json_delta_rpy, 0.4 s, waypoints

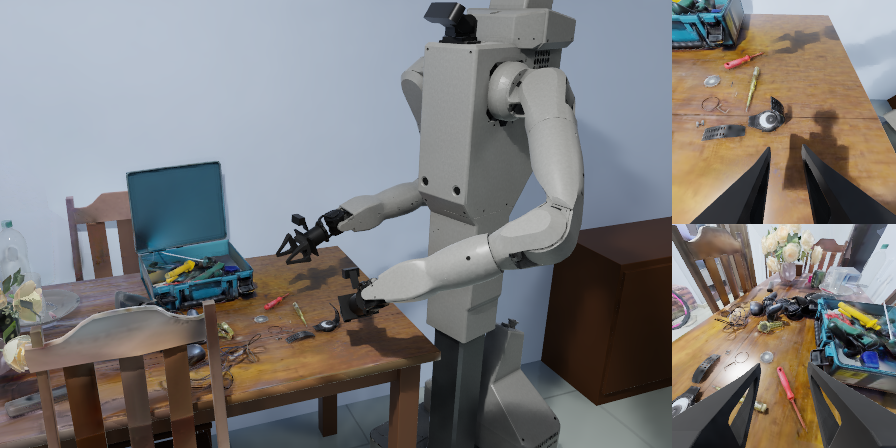R 451 -337 159, 94 -4 -35, -3 -100 4, 56. L 432 -46 88, -22 -76 -61, -96 28 0, 36. Base. Head -23 60. Camera 1380 1114 894, -58 -74 -34, -79 61 0

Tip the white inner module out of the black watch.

{"right": {"position": {"x": -0.3, "y": -0.3, "z": 0.0}, "rotation": {"roll": -0.1, "pitch": 0.0, "yaw": 0.2}, "grip": 0.61}, "left": {"position": {"x": -1.5, "y": -6.2, "z": -3.0}, "rotation": {"roll": -0.5, "pitch": -0.1, "yaw": -1.0}}, "base": {"forward": -0.4, "left": -0.1, "turn_left": 0.0}, "head": {"pan": 0.1, "tilt": -0.1}}
